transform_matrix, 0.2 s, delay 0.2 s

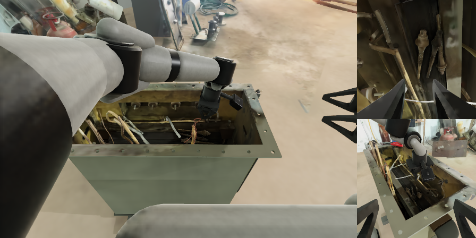R 377 -297 801, 49 86 -17, 87 -50 -1, 89. L 542 -38 620, 7 10 -99, -97 24 -4, 33. Base. Camera 63 59 1086, 70 0 -72, 1 -100 0
right matrix: 0.091 0.868 0.489 0.377 0.141 -0.497 0.856 -0.297 0.986 -0.009 -0.167 0.801; gripper: 0.089
left matrix: -0.231 -0.970 0.069 0.542 -0.967 0.237 0.098 -0.038 -0.112 -0.044 -0.993 0.620; gripper: 0.033
base: 0.000 0.000 0.000

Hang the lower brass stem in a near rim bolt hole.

right matrix: 0.091 0.868 0.489 0.377 0.141 -0.497 0.856 -0.298 0.986 -0.009 -0.167 0.801
left matrix: -0.260 -0.964 0.049 0.541 -0.958 0.264 0.116 -0.043 -0.125 -0.017 -0.992 0.593; gripper: 0.032
base: 0.000 0.000 0.001
